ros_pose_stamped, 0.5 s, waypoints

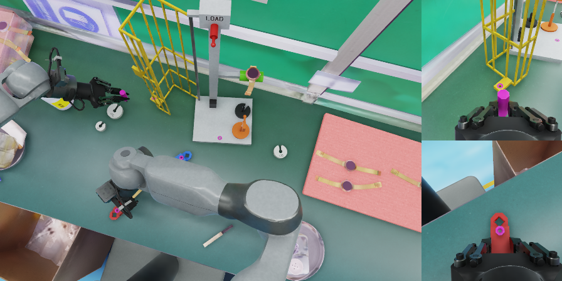R 229 144 19, -37 20 -91, 49 87 -1, 30. L 570 230 95, 35 -62 -70, -87 -50 0, 17. Camera 295 -137 997, 23 7 -97, 28 -96 0
right_pose: {position: {x: 0.2291, y: 0.1442, z: 0.0188}, orientation: {x: -0.249, y: -0.944, z: -0.053, w: 0.210}}
right_gripper: {position: 0.0300}
left_pose: {position: {x: 0.5701, y: 0.2303, z: 0.0947}, orientation: {x: 0.797, y: -0.463, z: 0.335, w: 0.195}}
left_gripper: {position: 0.0168}

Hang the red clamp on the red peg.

right_pose: {position: {x: 0.2375, y: 0.1437, z: 0.0905}, orientation: {x: -0.277, y: -0.912, z: -0.092, w: 0.290}}
right_gripper: {position: 0.0000}
left_gripper: {position: 0.0000}
